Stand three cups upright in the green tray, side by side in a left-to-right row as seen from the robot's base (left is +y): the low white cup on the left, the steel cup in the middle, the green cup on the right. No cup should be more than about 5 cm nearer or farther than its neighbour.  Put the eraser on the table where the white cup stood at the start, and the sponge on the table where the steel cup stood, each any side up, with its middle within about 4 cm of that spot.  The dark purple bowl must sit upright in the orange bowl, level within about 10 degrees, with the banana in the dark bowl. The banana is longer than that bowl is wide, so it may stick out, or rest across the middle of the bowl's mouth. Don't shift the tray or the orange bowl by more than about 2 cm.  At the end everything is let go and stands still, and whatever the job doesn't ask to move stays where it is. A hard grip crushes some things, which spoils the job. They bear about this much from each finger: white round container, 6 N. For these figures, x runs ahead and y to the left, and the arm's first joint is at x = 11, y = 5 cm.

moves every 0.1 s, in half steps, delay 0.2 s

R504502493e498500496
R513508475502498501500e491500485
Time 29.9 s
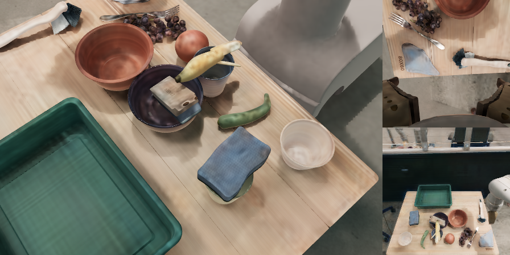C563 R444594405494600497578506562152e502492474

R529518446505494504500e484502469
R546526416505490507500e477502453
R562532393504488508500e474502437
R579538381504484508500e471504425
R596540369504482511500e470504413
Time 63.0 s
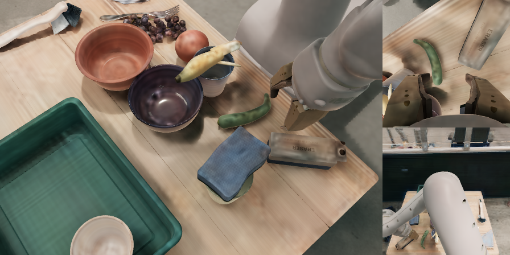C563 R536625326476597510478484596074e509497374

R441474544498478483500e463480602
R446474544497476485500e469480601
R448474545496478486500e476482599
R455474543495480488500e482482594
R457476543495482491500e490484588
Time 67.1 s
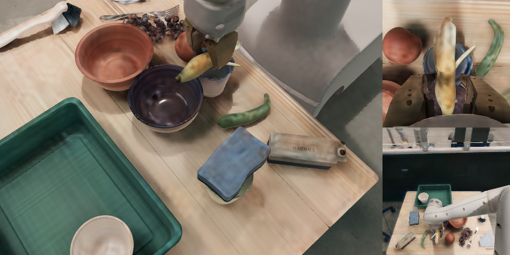C563 R507625351499600498433501574059e492493422

R500506500
hold
hold
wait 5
R500500500500500500460
R500500500500500500460
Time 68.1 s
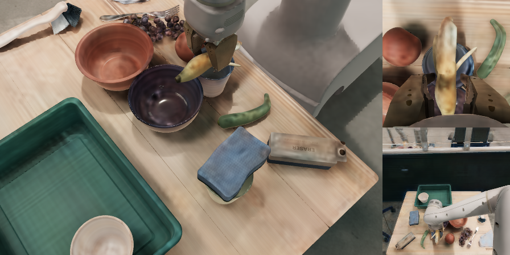C563 R507626352499600498433501574059e491494421

R500500500500500500465
R500500500500500500479
R500500500500500500481
R500500500500500500481
R500500500500500500481
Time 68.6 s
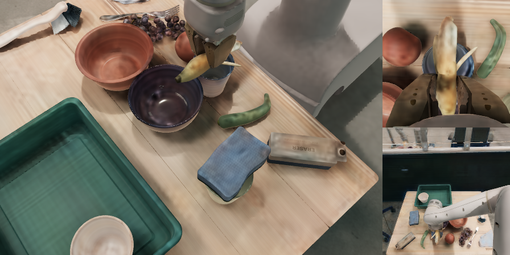C563 R507626352499600498433501574029e492494421

R500482500
R500466500
R491444495
R484430492
R471436482
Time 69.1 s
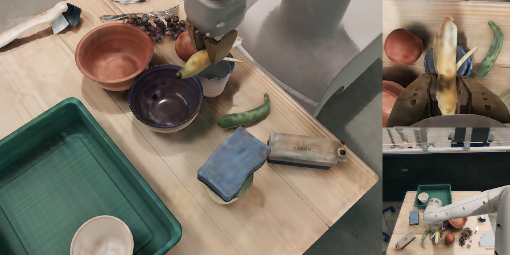C563 R507622352499600499433500574029e493492423

R464450478
R476474488
R490490497
R497498500
hold
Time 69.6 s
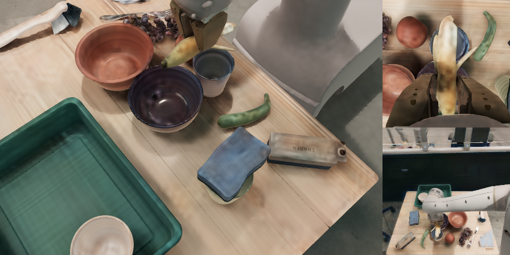C563 R501611348499600498433501574029e495488427

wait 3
R494500498500502503490e498502499
R481506492498512506490e494510495
R467514481497522510490e486520489
R457520473496530515490e480530481
R453522466493536515490e475536477
R451524465490538515490e476538475
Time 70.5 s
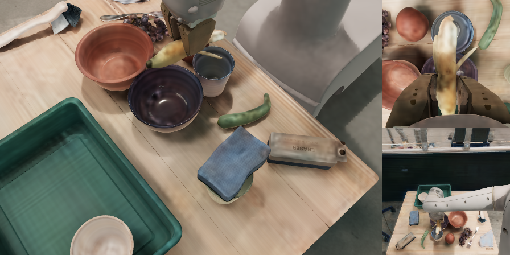C563 R495613346491600497443498582029e494491425

R450522467489536517490e478538477
R457520470490532515490e479536478
R469516475491526511490e484530482
R485512483493516505490e490518487
R498506490e495508493
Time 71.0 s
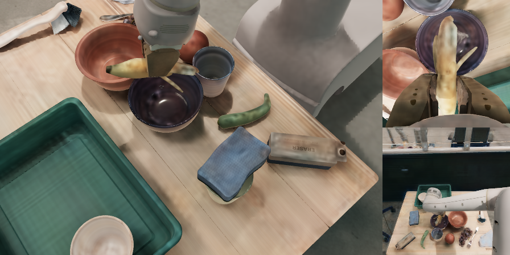C563 R480617338473596494476500597029e488499421

R504502495
R504500495
R504500498
R504500498
R504500498
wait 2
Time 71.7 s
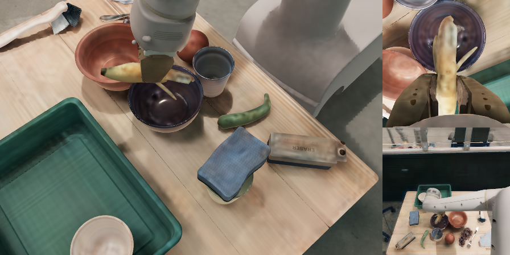C563 R480618337473596493479501598029e487501419

hold
R501514498
R501526498
R502530501
R500528503
R500518503
R500516503
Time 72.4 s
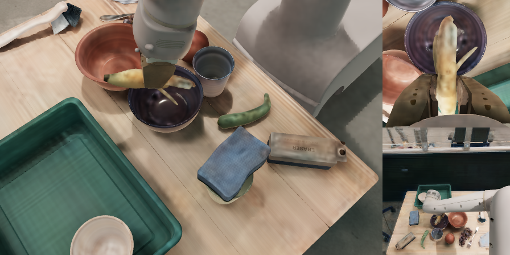C563 R480622337473596493479502598029e486503418

R499518502
R499522502
R499520502
R499518502
R500516503
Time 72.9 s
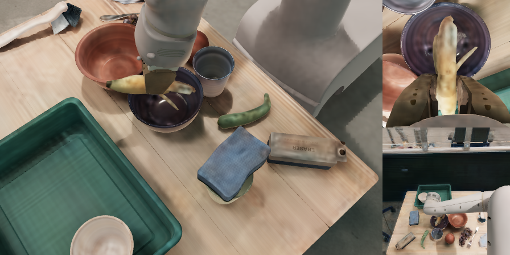C563 R480626337473596493479502598029e485505416

R500514503
R499510502
R499508502
R499510502
R499512502
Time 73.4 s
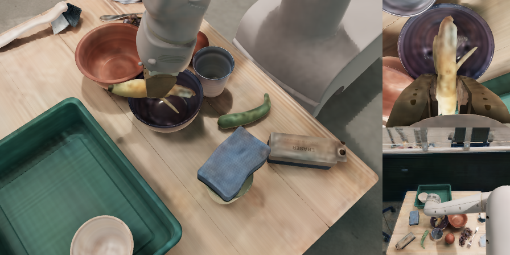C563 R480629337473596493479501598029e484507415

R499512502
R499512502
R500512503
R500512503
R499512502
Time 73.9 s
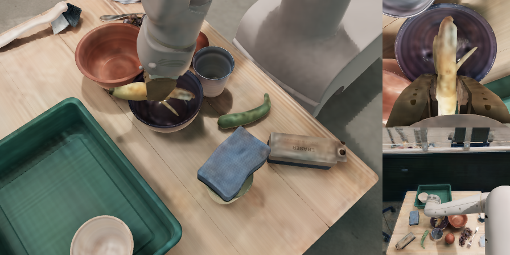C563 R480632337473596493479501598029e484508414

R499512502
R499510502
R500508500
R500504500
hold
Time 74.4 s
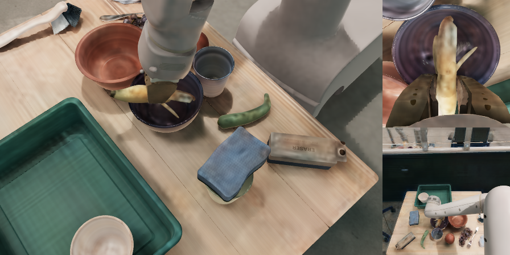C563 R480634337473596493479501598029e483510414

hold
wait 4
R499500502500500500526
R499500502500500500526
R500500500500500500519
hold
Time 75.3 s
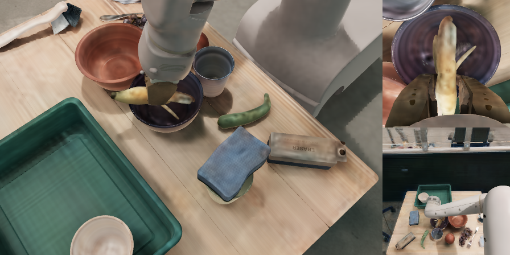C563 R480634337473596493479501598051e483510413

hold
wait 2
R502486501
R503470503
R509450505
R516440508
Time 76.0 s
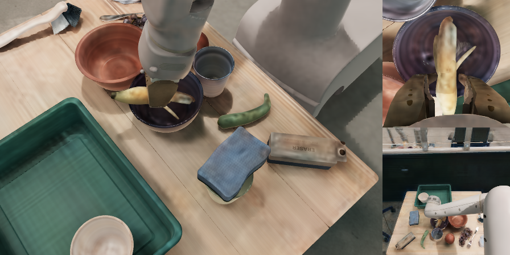C563 R481633337473596493479501598054e484509414

R523446513
R528456520
R517476514
R505490504
hold
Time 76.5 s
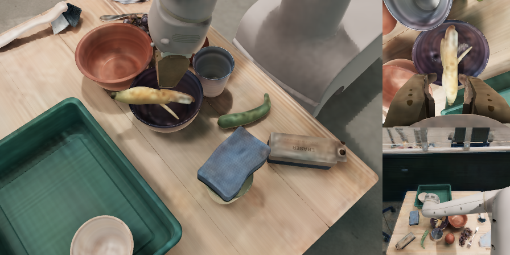C563 R486621340473596493479501598054e487501420

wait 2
R508498506498504499500e501498506
R525500520495514493500e505492519
R548504536491524485500e508484535
R565504553488534480500e512480549
R572502564486540479500e516476560
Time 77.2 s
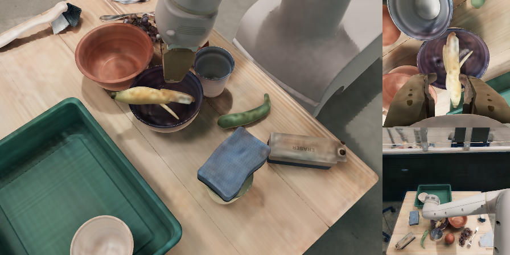C563 R490621343476597492487505599054e488500423

R572502567489542478500e519476559
R566500564492540481500e519478552
R554500551496532486500e516482541
R533500532498518490500e510490526
R514500511498506496500e505496512
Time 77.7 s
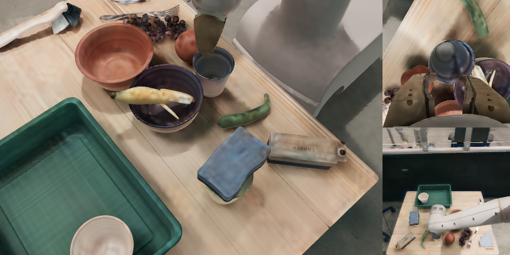C563 R511623360492599489528513595054e492494435

R500498503
hold
hold
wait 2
R506506502500500500476
R509512505500500500476
